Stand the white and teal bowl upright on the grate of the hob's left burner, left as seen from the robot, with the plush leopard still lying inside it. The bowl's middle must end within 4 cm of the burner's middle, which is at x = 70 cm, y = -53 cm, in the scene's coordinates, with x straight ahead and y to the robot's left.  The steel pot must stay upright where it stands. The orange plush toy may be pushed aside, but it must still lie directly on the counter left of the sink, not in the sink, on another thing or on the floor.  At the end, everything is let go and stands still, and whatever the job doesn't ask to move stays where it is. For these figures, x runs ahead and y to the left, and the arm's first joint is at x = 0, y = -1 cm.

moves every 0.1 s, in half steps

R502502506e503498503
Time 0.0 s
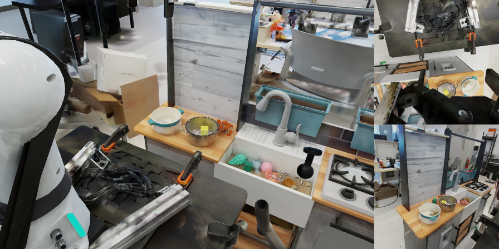C536 R481533383491600497418495558088e412463292

R506506521502500499500e513490512
R512514549504498499500e529480525
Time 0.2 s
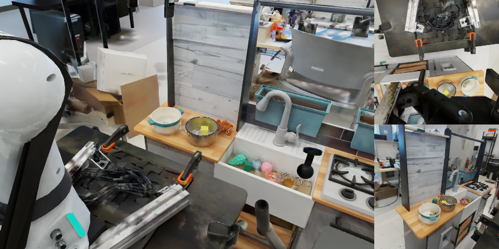C536 R481533384492600497418495557088e412463292

R519526583506498500500e549468543
R521540616508498499500e568458566
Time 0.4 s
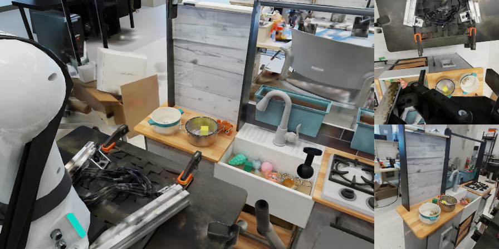C536 R482535389493600499417495556088e415461294

R524554645511498500500e586450589
R523566671511500502500e598448615
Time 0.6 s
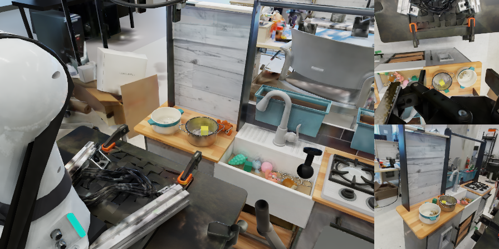C536 R484539399495600503417494555088e420458299

R519582690511500502500e605450640
R516598704511502502500e608458664
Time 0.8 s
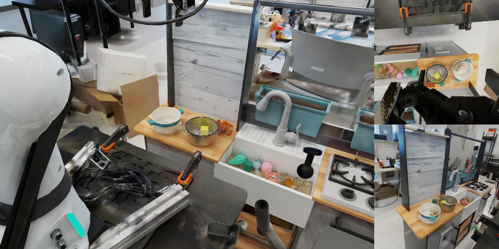C536 R485545412496600507416493554088e426455308

R508620711513502499500e603472685
R499638715512502498500e595490703
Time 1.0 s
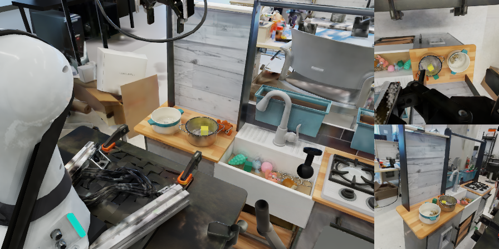C536 R485554427497599511416492553088e433452319

R489658712511504496500e581510717
R477674704510504494500e563530726
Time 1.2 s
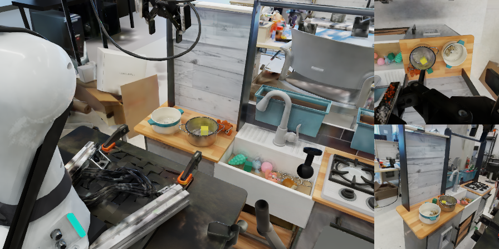C536 R483566441499599514415491553088e439453334

R468686690512504493500e544552727
R456696675514504491500e526572724
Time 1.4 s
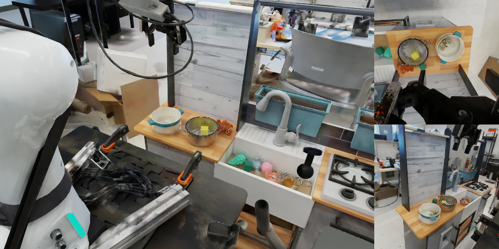C536 R480579454501598518415491552088e442456349

R451700656512504487500e503590715
R450698633513502484500e485606701
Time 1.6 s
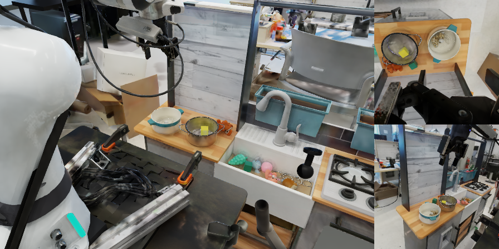C536 R474594464504598521415492552088e442461364

R452692610514502482500e471616680
R455682590514500482500e460622659
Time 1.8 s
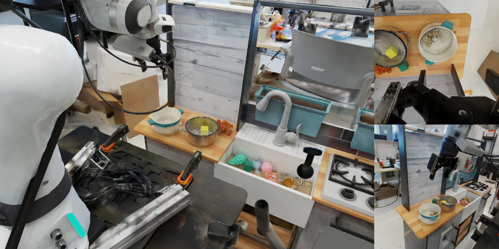C536 R469609471507597524414494551088e441469376

R458666570514500482500e452624636
R463648555514500482500e449620614
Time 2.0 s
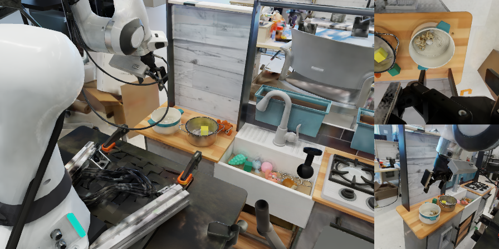C536 R465622475511596527413496550088e437477386

R472626543513500482500e450610592
R478602532511498485500e454596571
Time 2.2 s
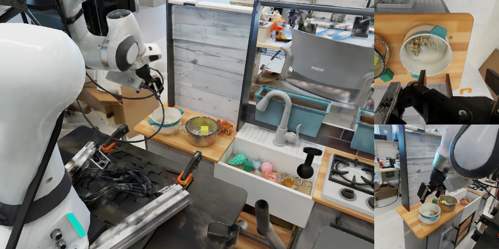C536 R461631477515594530413498549088e434485393

R487576527510498488500e462576551
R496548523509500490500e474554533
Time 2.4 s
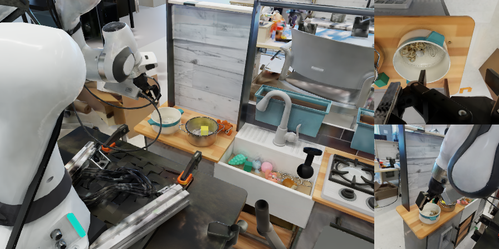C536 R459638477517593532413499549088e431490397

R503522520506500493500e484532519
R511506517505500496500
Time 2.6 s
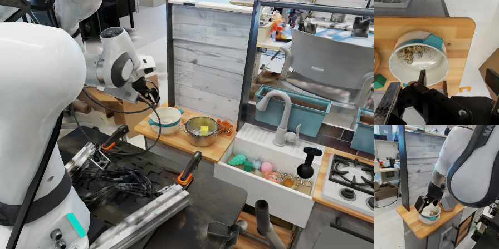C536 R459640478518593533412500548088e430493398

R512496515
R511492513
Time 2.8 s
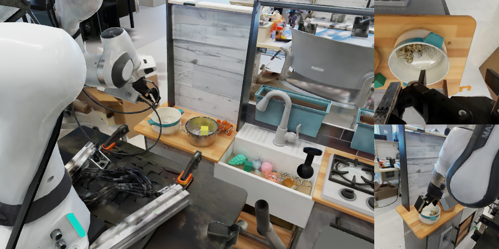C536 R459640478518593533412500548088e430493398

R508494510
R507496508
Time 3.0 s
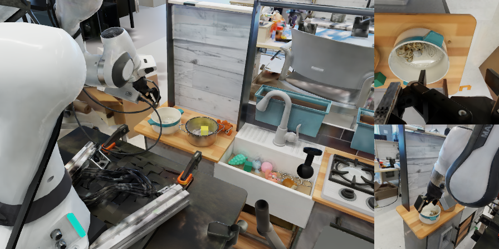C536 R459640479518592534412500548088e430493398

R507496506
R504498505
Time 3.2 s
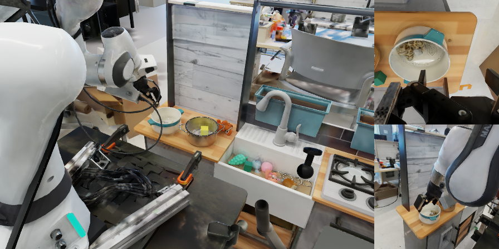C536 R460639479519592534413500549088e430493398

hold
hold
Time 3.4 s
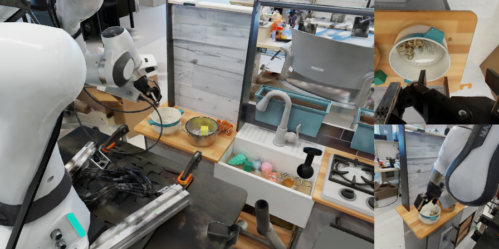C536 R460639480519592534413500549088e430493398

hold
hold
R503520507499500498478
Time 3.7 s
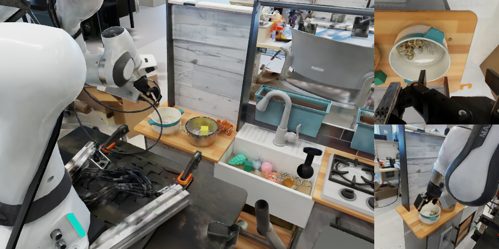C536 R460639480519592534413500549087e430494398

R506538515499500498478
R511554524499498498460
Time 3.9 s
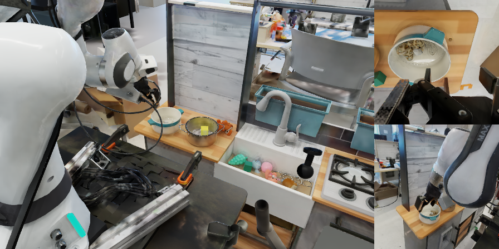C536 R461641480519592534413500549069e430495399

R513566529500498500470
R517568532500500500468
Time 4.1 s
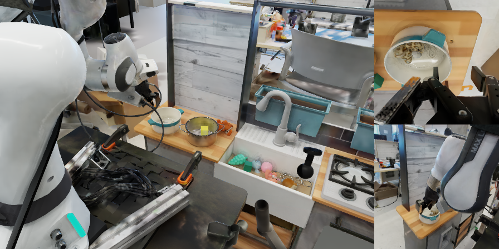C536 R461646482519592533413501549048e430499401

R517566532501500502479
R514558531501500502489
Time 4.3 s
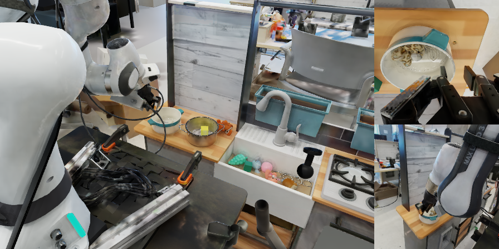C536 R463650483520592533413501549033e431504403

R510552531
R504542526
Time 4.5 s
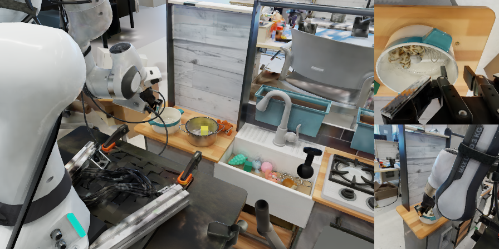C536 R464654485521592533413502549032e431508405

R500536523
R498526518
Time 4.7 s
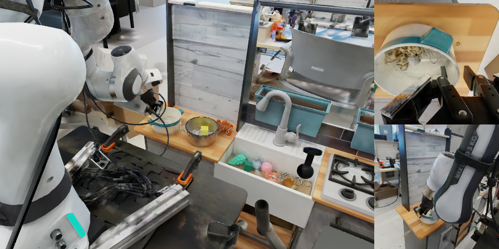C536 R464656486521592534413502549032e431510406

R499518513
R497512510
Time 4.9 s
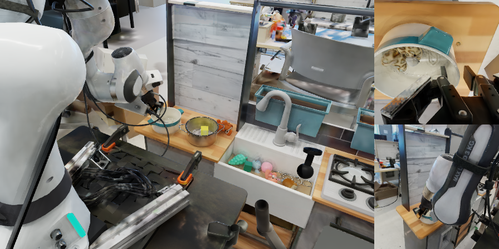C536 R465657487521592534413502549032e432512406

R496508506
R495506504
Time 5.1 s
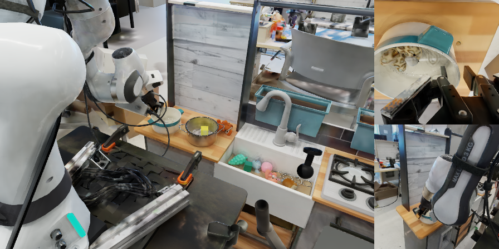C536 R465658488521592534413502549032e432513406

R494504502
R494504502500500504489
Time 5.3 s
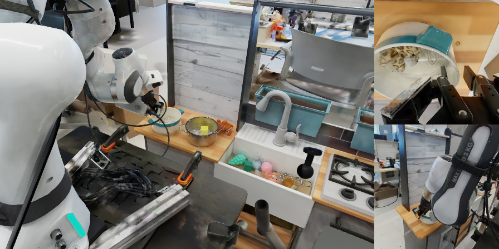C536 R464658488520592534413501549031e432513406

R496504501500500504489
R500504500499500503470
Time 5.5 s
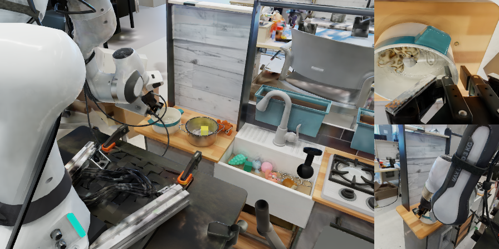C536 R464658488519592534413500549020e433513406

R499502498498500501478
R499502498498500501481
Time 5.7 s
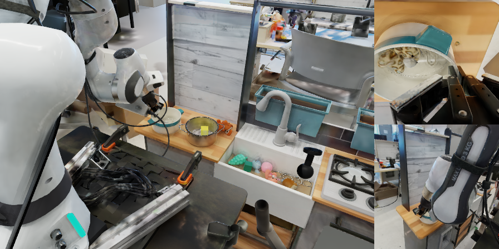C536 R465658488519592534413500549007e434513406

R497500499498498501492
R497500499498498501494
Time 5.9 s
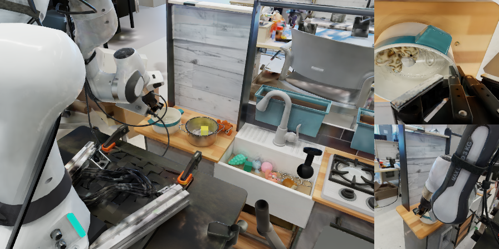C536 R464658488519592534413500549006e434513406

R497500499500498500494
R497500499500498500494
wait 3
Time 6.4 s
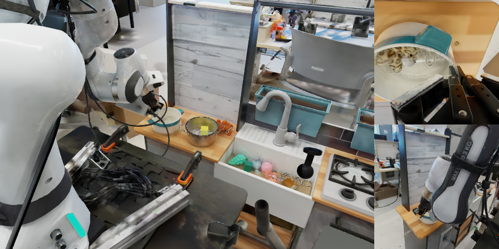C536 R464658488519592534413500549006e434513406

hold
R496486500
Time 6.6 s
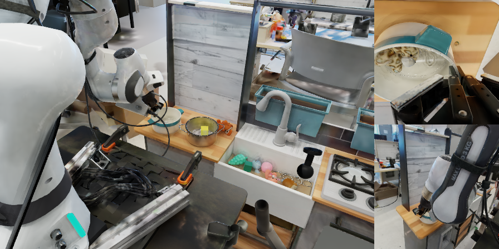C536 R464658488519592534412500548006e434513406

R494470500
R492440501
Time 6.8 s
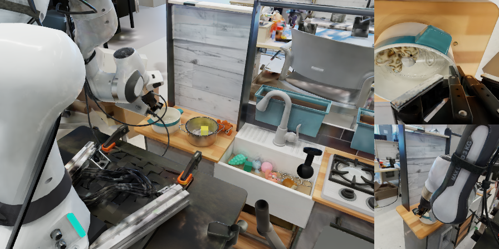C536 R464658489518592534412500548006e434512406

R494408500
R500382496
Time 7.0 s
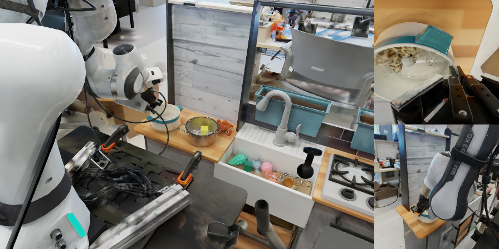C536 R463654490518592535412499548006e434509405

R503366486
R508380477
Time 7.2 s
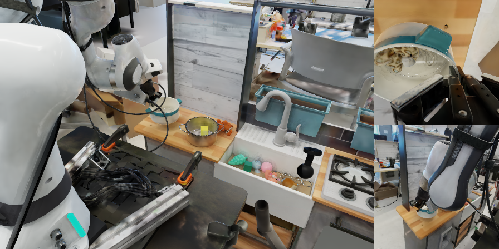C536 R463646492517592536412498548006e434503403

R512400470
R509432469495502498494
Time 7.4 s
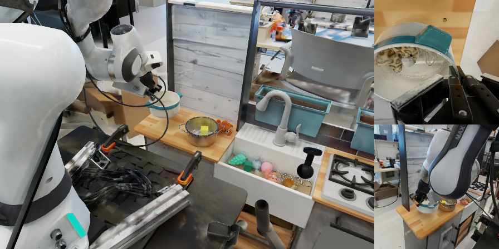C536 R463639491517592535412498548006e433498401

R508458471497502497494
R508474476
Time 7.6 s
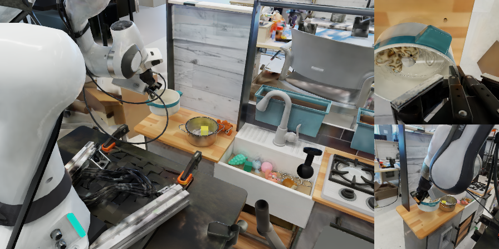C536 R463637490517592535412498548006e433496400

R507482480
R509484484
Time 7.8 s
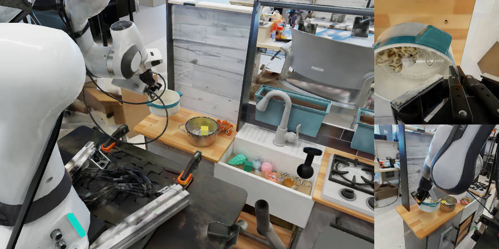C536 R463638489517592534412498548006e433495400

R508480488
R507480491
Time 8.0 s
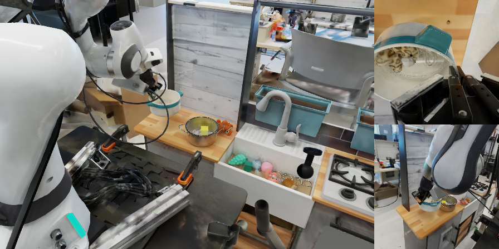C536 R464637489518592534412500548006e433495399

R502484495
R500490496
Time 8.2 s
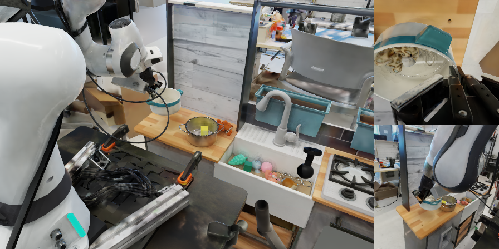C536 R464635488519592534412500547006e432494399

R499496498
hold
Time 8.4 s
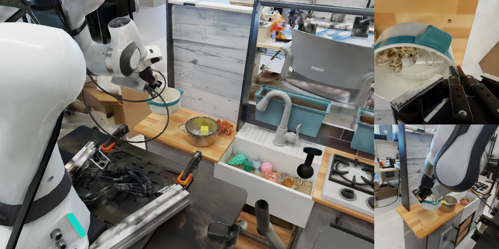C536 R464635488519592534412500547006e432493398

R501504502
R501504502
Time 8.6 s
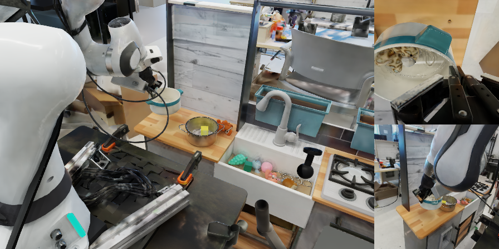C536 R464635488519592534412500548006e432493398

R501504502
R501504502
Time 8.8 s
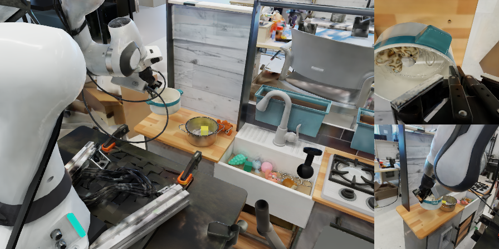C536 R464635488519592534412500548006e432493398

R501504502
R501504502
R501504502
R501504502
R501504504
R501504504
R501504504
R501504504
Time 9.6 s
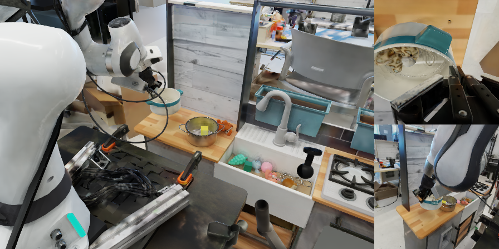C536 R464635487519592534412500548006e432493398

R500502504
R500502504
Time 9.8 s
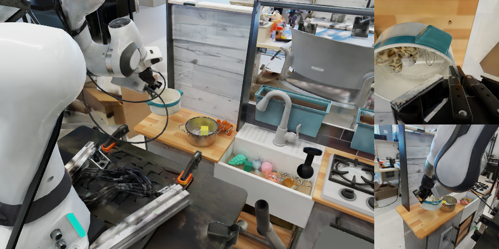C536 R464635487519592534413500548006e432493398

R500500506
R500500506
R516500496
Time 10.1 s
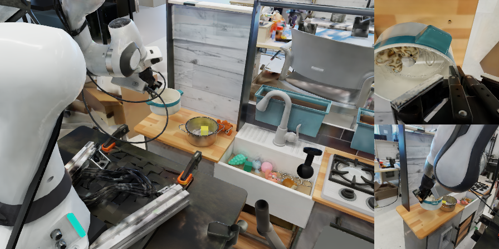C536 R464635488519592534413500549006e432493398

R530500484
R554500468500502500494
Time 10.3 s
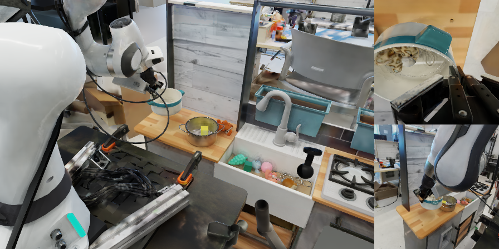C536 R467635487519592534413500550006e433493398

R570500454
R556498457
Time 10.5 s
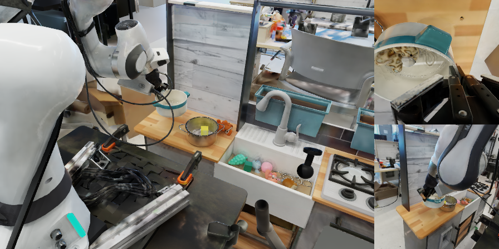C536 R473636485520592534414500551006e436494398

R556496451498498501494
R555492449
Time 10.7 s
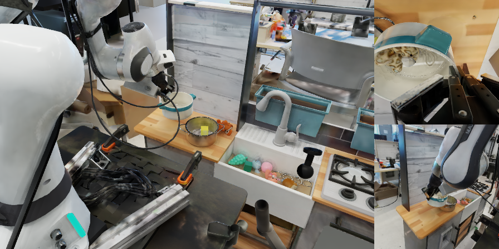C536 R478637482521592533415500553006e440494398

R540488455
R549484449498496501494
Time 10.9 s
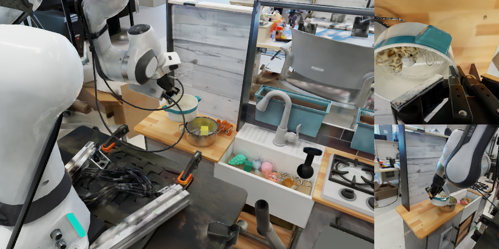C536 R483638479521592533415500553006e443494398

R554480445498498501494
R542480452
